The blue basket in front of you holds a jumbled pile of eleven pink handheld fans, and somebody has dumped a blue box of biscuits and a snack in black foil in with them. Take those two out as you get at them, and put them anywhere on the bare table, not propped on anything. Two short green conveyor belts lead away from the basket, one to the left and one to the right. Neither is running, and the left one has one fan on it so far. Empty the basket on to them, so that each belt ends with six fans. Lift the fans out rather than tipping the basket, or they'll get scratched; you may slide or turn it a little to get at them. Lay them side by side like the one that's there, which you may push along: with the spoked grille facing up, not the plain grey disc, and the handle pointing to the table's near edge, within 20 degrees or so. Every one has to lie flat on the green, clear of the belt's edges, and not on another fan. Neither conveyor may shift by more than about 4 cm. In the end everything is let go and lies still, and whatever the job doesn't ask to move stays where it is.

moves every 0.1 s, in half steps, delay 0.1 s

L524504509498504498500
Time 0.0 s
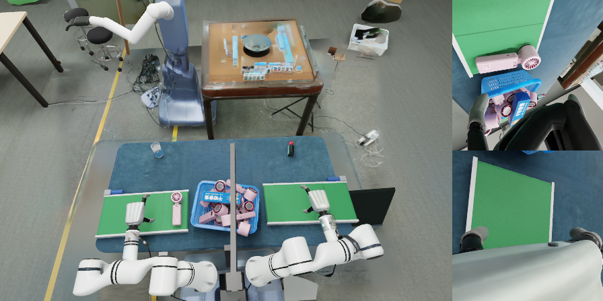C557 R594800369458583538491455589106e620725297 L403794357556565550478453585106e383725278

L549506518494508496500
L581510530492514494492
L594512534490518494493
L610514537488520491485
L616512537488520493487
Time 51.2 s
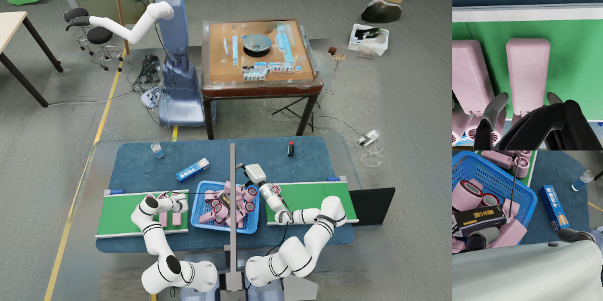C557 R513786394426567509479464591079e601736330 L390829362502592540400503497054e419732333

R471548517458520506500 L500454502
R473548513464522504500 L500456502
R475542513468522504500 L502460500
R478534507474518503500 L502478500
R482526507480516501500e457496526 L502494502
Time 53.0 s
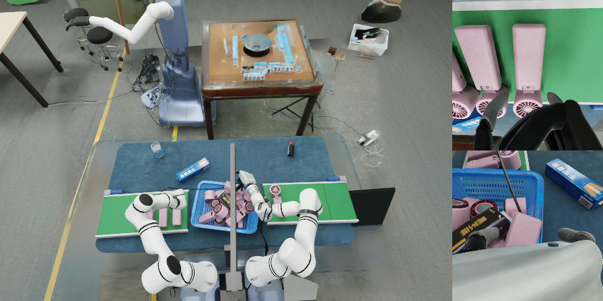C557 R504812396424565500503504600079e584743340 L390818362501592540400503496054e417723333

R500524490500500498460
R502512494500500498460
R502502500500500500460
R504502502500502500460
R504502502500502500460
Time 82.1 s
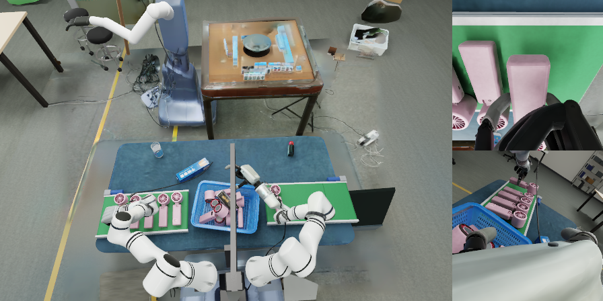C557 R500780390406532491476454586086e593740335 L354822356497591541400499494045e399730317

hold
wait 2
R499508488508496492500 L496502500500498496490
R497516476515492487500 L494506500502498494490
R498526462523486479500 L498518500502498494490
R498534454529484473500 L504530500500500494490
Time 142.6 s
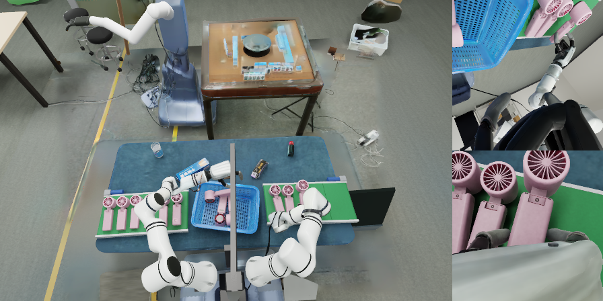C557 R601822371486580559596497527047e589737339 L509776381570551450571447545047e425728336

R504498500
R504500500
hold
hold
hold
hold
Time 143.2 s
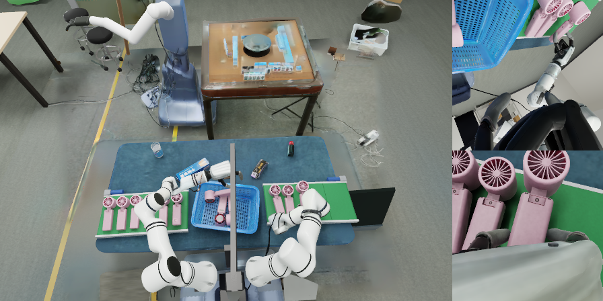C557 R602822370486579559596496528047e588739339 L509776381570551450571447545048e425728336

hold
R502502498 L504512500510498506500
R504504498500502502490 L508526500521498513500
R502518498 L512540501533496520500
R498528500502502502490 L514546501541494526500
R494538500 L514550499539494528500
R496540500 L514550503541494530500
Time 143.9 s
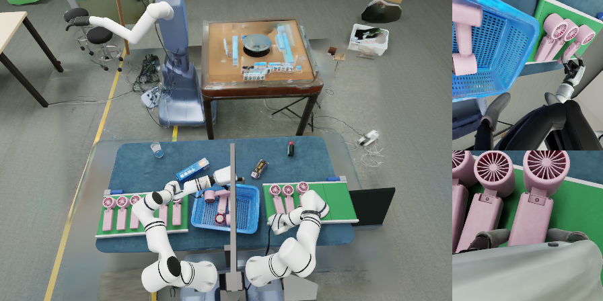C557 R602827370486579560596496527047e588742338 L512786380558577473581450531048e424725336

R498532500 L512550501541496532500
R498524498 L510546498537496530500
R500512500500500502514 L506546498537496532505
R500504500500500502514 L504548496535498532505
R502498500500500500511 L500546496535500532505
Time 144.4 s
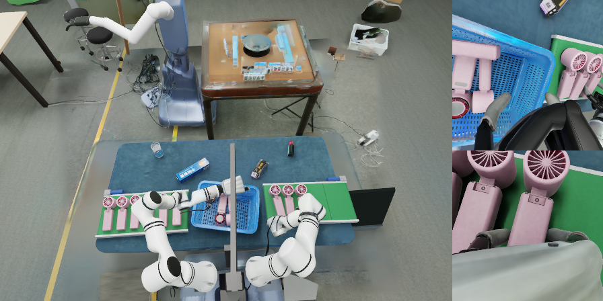C557 R602832370486579560596497527047e586746337 L514797380535593506592464517048e424724336

L498544496535502532500
R500486496 L498542492533504530505
R500472492 L496542492531504529500
R502460490 L494542492531504531500
R500454492 L494542492530504533500
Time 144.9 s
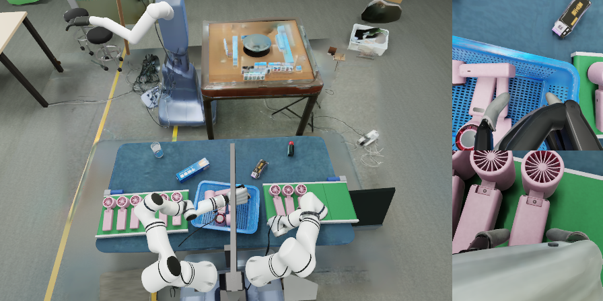C557 R602828369486579560596497527049e588744337 L513808380508592539599489504050e425728336

R500456492 L494540490530504535500
R498460494 L492542490530506537500
R498480496 L492538490528506539500
R498494500 L492536492528506543500
R496500500 L494532492524506547500
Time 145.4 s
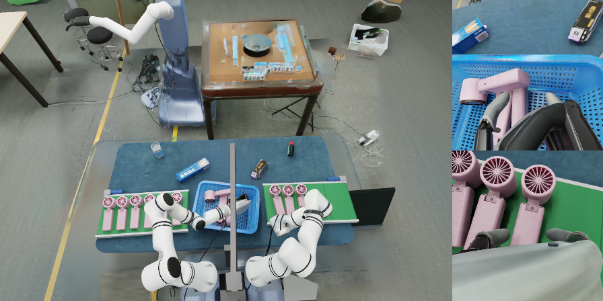C557 R603820367486579560596497527049e590738338 L510817379482572567597525500050e436731338

Re490492510 L494530494522506551500
Re488492509 L496522494518506551500
L496520492514506551500
L498514494510508547500
L500512496508508544500
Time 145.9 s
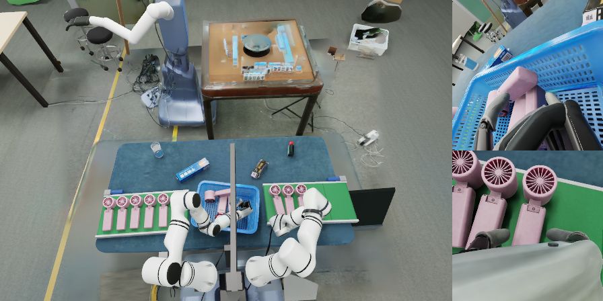C557 R602820367486579560596497527049e589737339 L509822378460545580576565501050e462725338

L500508498506506536500
L500508496503506528500
L498506498501504514500
Re490494508 L500504498
Re490496508 L500504498
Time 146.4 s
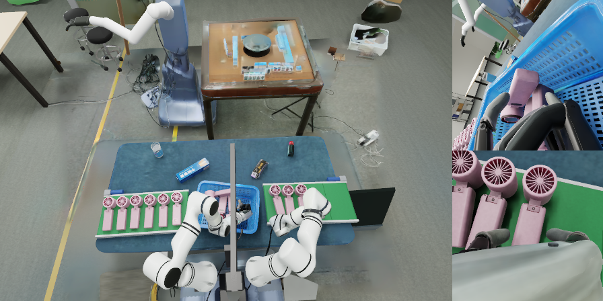C557 R602820367486579560596497526049e589737339 L509823378456531584559581501050e478720333

hold
hold
hold
L491504518
L482508537
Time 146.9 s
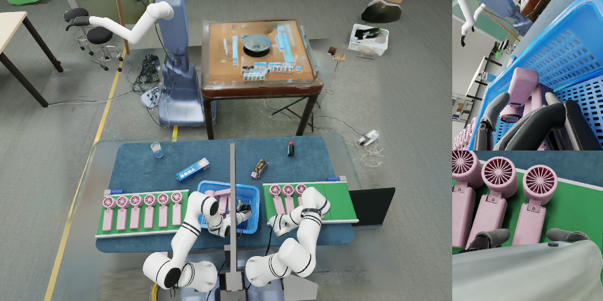C557 R602820367486579560596497527049e588736340 L509824378456531584559581501050e478720333

L478510543
L482508537
L485508529
L487508527
L489506524
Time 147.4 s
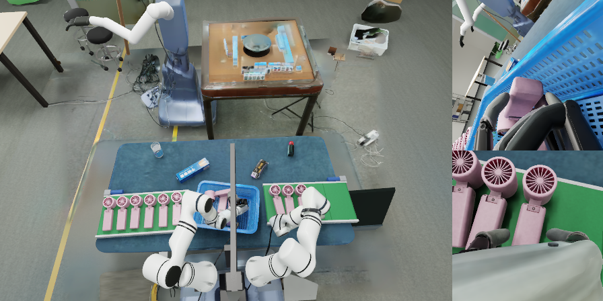C557 R602820367486579560596497527049e588736340 L505826387455531584559581501050e472722336

L491506520
L493504512500500502460
L496502504498500502460
L500502496498500500460
L500502496498500500460
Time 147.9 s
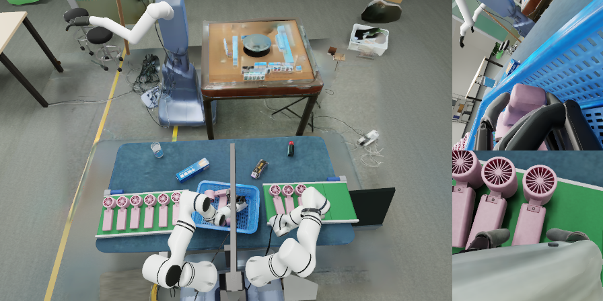C557 R602820367486579560596497527049e588736340 L503827391455531584558581501048e470723336

L502502498500500500460
L502484498
L502468498
L500446504
L502432508
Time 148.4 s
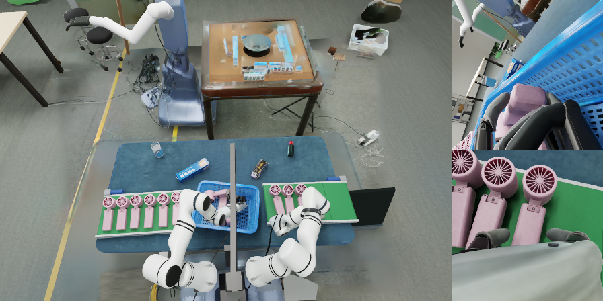C557 R602820367486579560596497527049e588736340 L503823390455532584558581500048e470719336

L502438506
L502448506
L500474502
L500488504
L500496504
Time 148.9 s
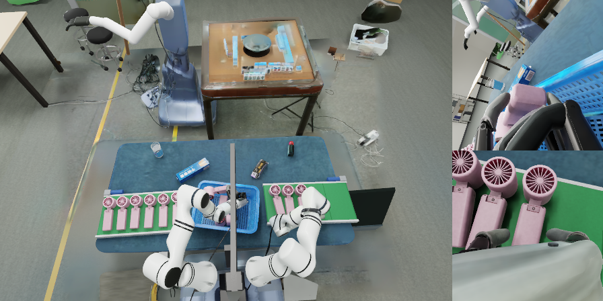C557 R602820367486579560596497527049e588736340 L503812390455531584558581501048e470708335

L500496504
L500496504
L500496504
L500496504
L500498504
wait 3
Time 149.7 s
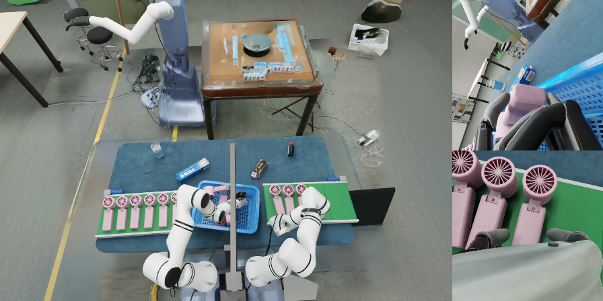C557 R602820367486579560596497527049e588735340 L503812391455531584558581501048e470708335

hold
R478490505494498506517 L505486480502512498490
R453480510486498509517 L512472461504524496490
R423464520481496517512 L523458443506538494490
R407456524477496523506 L531448437512548495490
R397444525475492527500 L537448440518552493490
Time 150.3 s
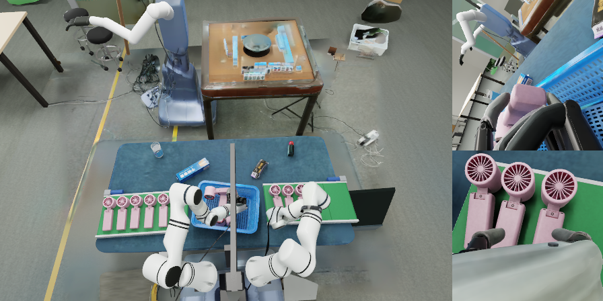C557 R592816369479585548596508528064e586726342 L506806382474529592559580492048e463705337

R391438523475490531500 L539450444522552491490
R391432519476490533500 L540456452528548491490
R393430517476490535500 L540462456532546492490
R395426513478488537500 L542470454535542490490
R397424511480488539500 L542474452539540490490
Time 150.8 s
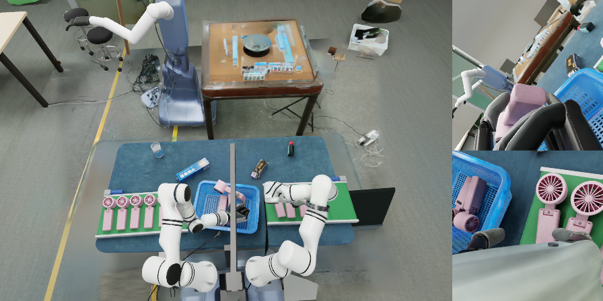C557 R563799371449584518584544532064e587703339 L517794368522501598559580486048e454710339

R404426503480486537500 L544476450541536488490
R408426500482486537500 L544476448541532488490
R420434494484488535500 L545480446537524488490
R430442493486490533500e516502491 L544480448535520490490
R448456494489492526500e514508495 L536484458528514491490
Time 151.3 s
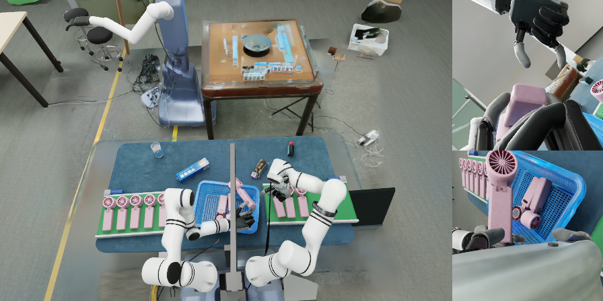C557 R541782369425566496561572532064e590696334 L528788355545464582564577499048e456723340

R458464494491492522500 L530486467522510493490
R478482495493496512500 L515494483510506496490
R494494500 L506498494
hold
hold
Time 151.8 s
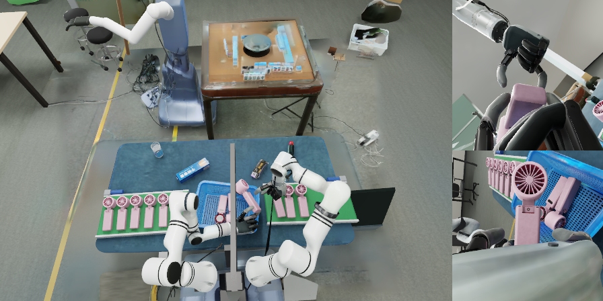C557 R536778368419558491553579531064e591697334 L531787351547455576566575503048e459728339

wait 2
R486514497496498498500
R470526497492496496500
R476520497494498496500
R482518495496498496500
R482520495496498496500
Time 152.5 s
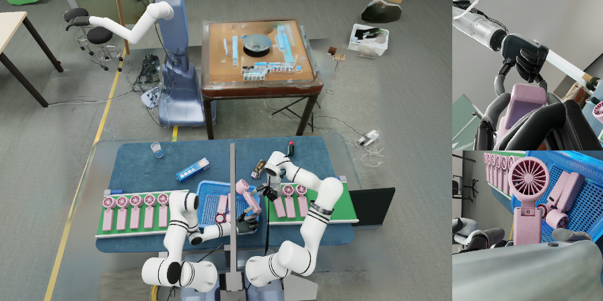C557 R532781367420559487554579528065e587699338 L532786351547455576566575503048e459728339

R478520495
R484516497496500498500
R490512498
R492510498
R492510496
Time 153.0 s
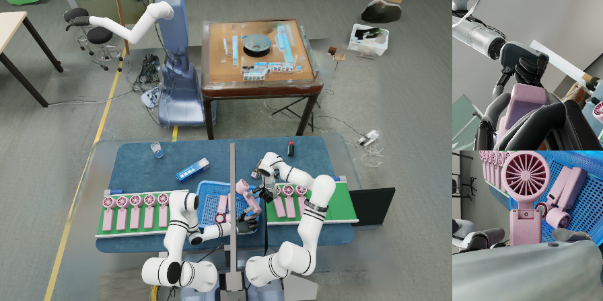C557 R528785366421560485555579526065e582702341 L532786351547455576566575503048e459728339

R490510496
R488510495
R490510498
R494506498500498500460
R500502500500498500460
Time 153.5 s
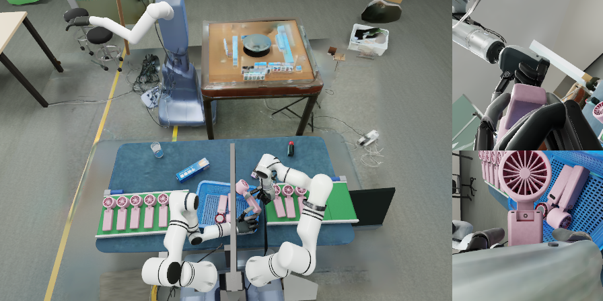C557 R525787365421560485555579526048e581703342 L532786351547455576566575503048e459728339

R500502500500500500460
R502502500500500498460
R502502500500500498460
R502502500500500498460
hold
